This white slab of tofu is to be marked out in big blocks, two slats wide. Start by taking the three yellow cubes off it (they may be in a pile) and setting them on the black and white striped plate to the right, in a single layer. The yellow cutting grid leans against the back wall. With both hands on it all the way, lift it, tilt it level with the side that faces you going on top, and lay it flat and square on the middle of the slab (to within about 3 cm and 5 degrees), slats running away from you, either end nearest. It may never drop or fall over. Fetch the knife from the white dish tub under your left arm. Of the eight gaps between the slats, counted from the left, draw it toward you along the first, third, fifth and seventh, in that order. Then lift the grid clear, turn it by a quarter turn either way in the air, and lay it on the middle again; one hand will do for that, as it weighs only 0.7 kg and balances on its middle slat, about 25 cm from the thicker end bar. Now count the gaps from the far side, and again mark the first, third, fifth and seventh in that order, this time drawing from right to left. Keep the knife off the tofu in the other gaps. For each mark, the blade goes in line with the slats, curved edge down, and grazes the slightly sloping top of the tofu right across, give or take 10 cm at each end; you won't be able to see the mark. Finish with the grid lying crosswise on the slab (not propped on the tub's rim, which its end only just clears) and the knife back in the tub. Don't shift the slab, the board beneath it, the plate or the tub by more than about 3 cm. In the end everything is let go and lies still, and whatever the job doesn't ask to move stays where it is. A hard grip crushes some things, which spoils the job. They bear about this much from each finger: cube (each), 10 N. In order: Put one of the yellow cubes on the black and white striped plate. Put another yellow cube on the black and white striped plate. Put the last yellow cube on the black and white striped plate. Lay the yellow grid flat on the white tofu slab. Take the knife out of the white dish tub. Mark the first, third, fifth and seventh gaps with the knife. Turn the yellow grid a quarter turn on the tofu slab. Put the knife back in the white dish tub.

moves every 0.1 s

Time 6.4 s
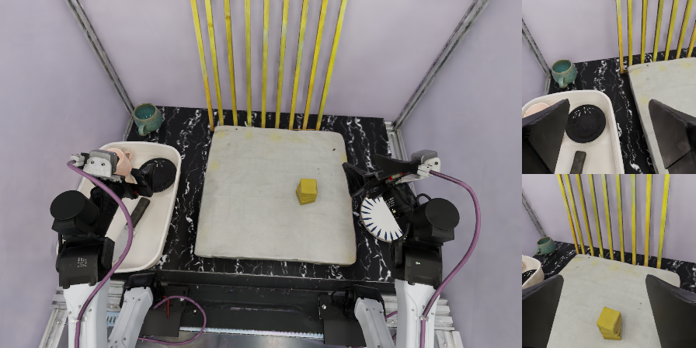C560 R560639344463489592591517539087 L425648346516503599598506483087

R496511503494502498500
R492522506488504496500
R487540512478507492500
R487550517471512488500
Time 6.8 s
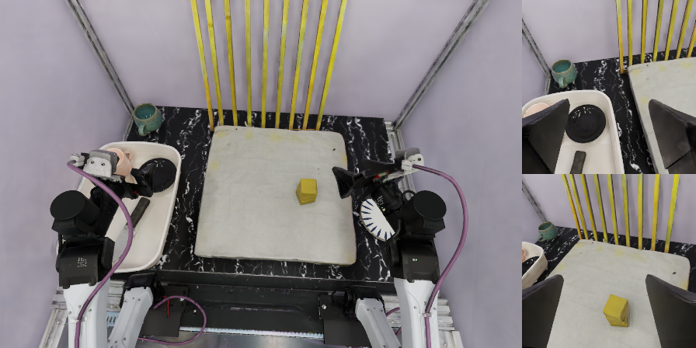C560 R555648346461503592590520538087 L425648346516503599598506483087

R489555520467516484500
R493559520465519482500
R497561519465521480495
R499560517465521480495
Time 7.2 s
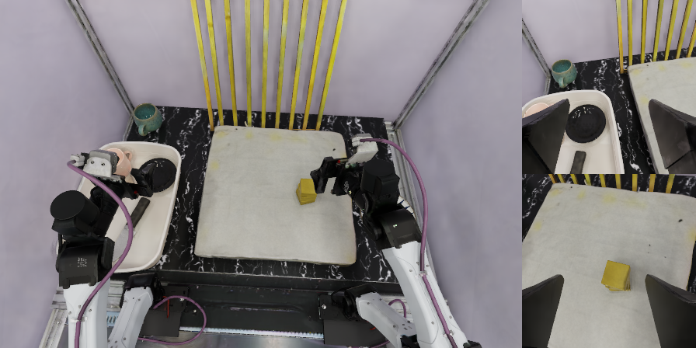C560 R546669353472545585596517523085 L425648346516503599598506483087

R498557515466520481495
R496554513467520483500
R497545510473518486500
R498539507478516488500
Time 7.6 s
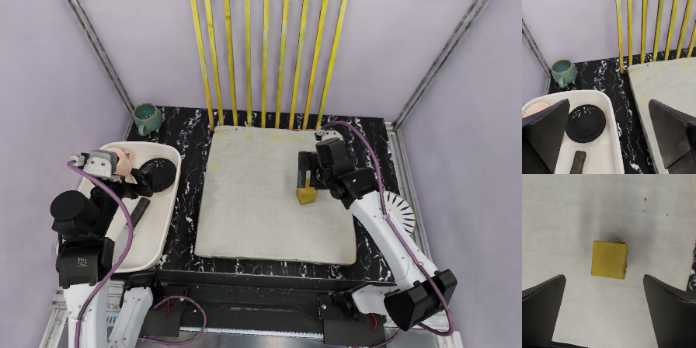C560 R542690358492576564600505506082 L425648346516503599598506483087

R503527502487512492500
R505515500495509495500
R505500501501506498500
R505494502503504499500
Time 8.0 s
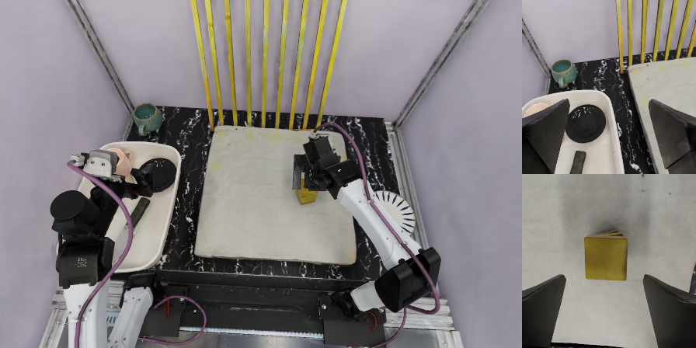C560 R542697358499583556600501499082 L425648346516503599598506483087

R504495502503503499500
R504495501503503499500
R504495501503503499500
R504495502503503499500
R503495501503503499500
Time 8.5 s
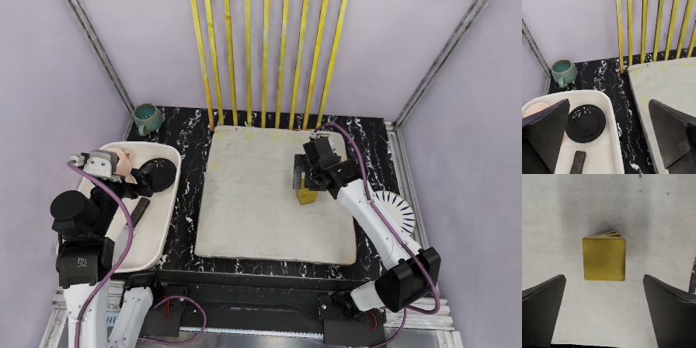C560 R542697358501583556600500498082 L425648346516503599598506483087

R502495501
R501495500
R501496500
R500498500
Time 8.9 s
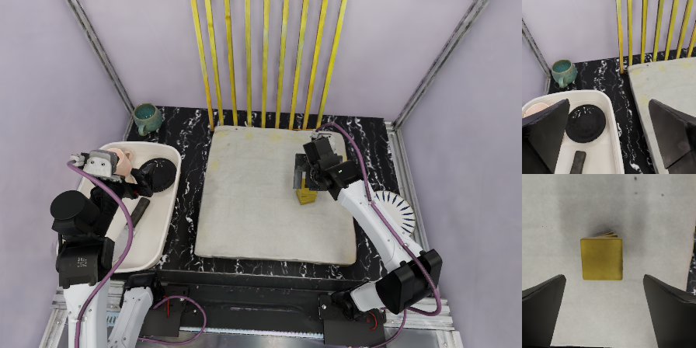C560 R543696358502581558600500496082 L425648346516503599598506483087

hold
hold
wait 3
R498508503
R498515505
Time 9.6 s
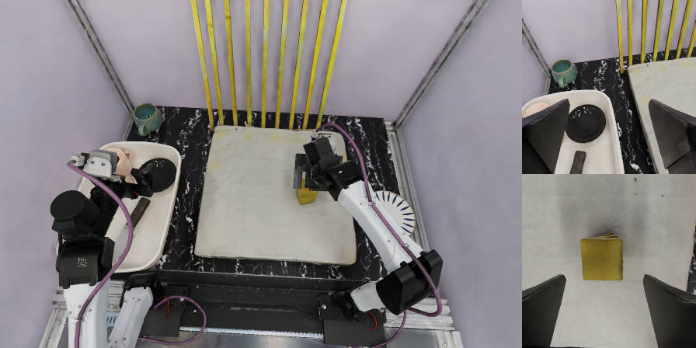C560 R543697358502581558600500496082 L425648346516503599598506483087

R497524507499499500495
R496529510499500500495
R495529512500500501495
R494529513500500501495
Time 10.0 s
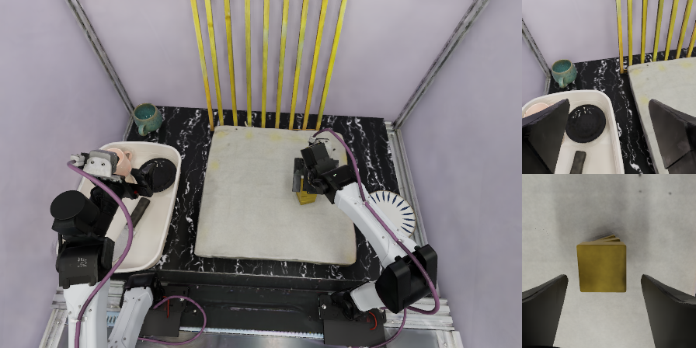C560 R543704359503582558600499496077 L425648346516503599598506483087

R495523511500500501495
R496517510501500501495
R497510508
R498507506
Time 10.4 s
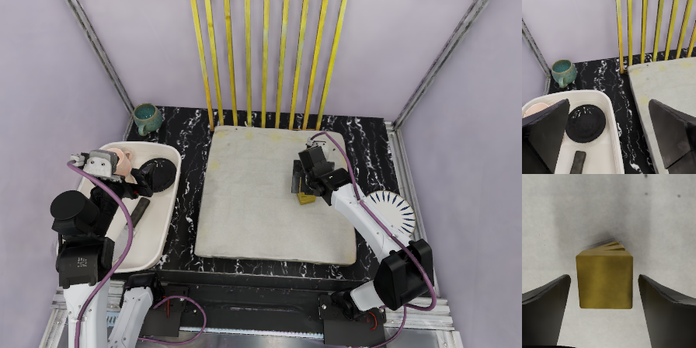C560 R542709361502581558600500496072 L425648346516503599598506483087

R499505505499500500495
R499505504499500500495
R500506502498500500495
R499504502499499500495
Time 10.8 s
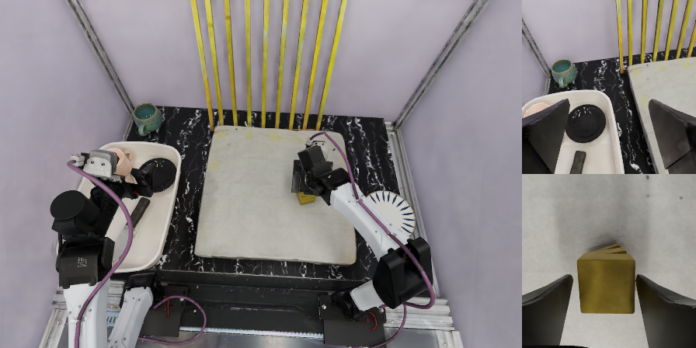C560 R541710362502581558600500496066 L425648346516503599598506483087

R499501501499499500495
R499500501500499500495
R499500500500499500495
R499499500500499500495
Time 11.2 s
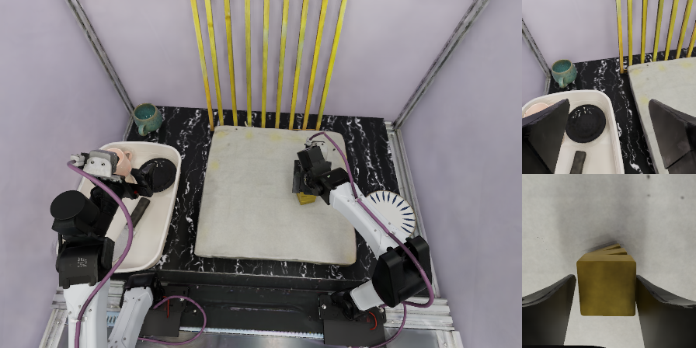C560 R541710362503581558600500496060 L425648346516503599598506483087

R499499500500499500495
R499499500500499500495
R499499500500499500495
R499499500500499500495
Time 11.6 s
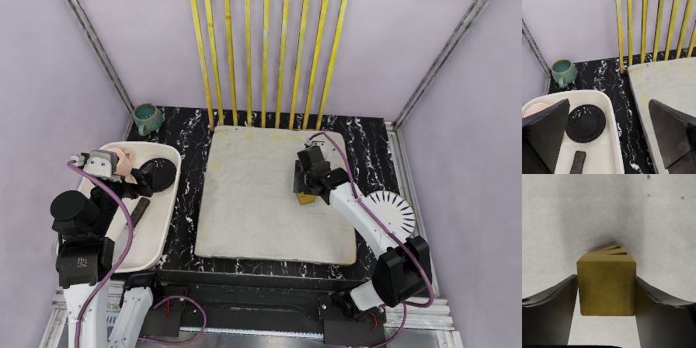C560 R541710362502581558600500496054 L425648346516503599598506483087

R499499500500499500495
R499499500500500500495
R499499500500500501495
R500499500500500501495
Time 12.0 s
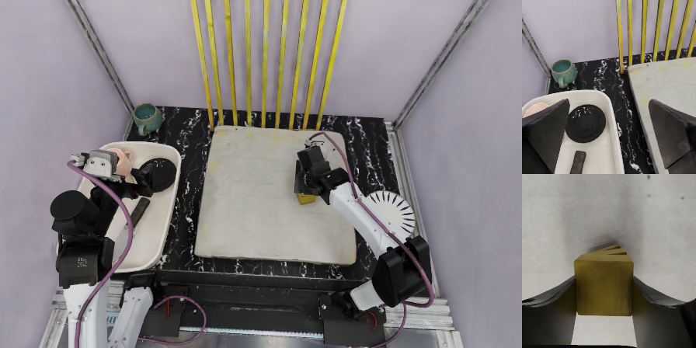C560 R541710362502581558600500497049 L425648346516503599598506483087

R500499500500500501495
R499499500500500500495
R500499500500500500495
R500489500500500500508
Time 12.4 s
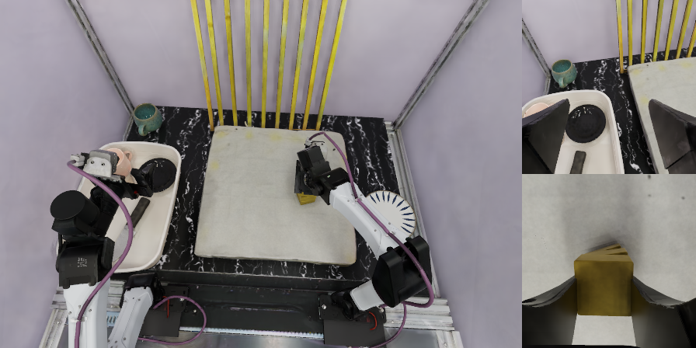C560 R541710362502581558600500497048 L425648346516503599598506483087

R500479500
R509464500500501500500
R518453500
R545468497499505499500
